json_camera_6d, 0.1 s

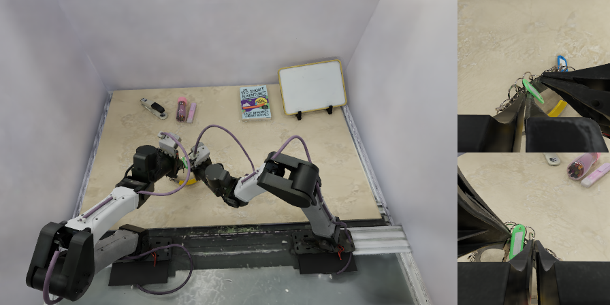R -141 29 903, -65 -59 49, 76 -56 33, 2. L -180 34 891, 41 -40 82, 90 33 -29, 2. Camera 879, -1 -52 -86
{"right": {"position": [-0.141, 0.029, 0.903], "rotation": [-0.085, -0.582, -0.809, 0.759, -0.564, 0.326], "gripper": 0.002}, "left": {"position": [-0.180, 0.034, 0.891], "rotation": [0.157, -0.852, -0.499, 0.897, 0.335, -0.290], "gripper": 0.002}}

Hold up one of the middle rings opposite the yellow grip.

{"right": {"position": [-0.141, 0.029, 0.903], "rotation": [-0.086, -0.582, -0.809, 0.759, -0.564, 0.325], "gripper": 0.000}, "left": {"position": [-0.187, 0.029, 0.891], "rotation": [0.164, -0.844, -0.510, 0.897, 0.343, -0.279], "gripper": 0.000}}
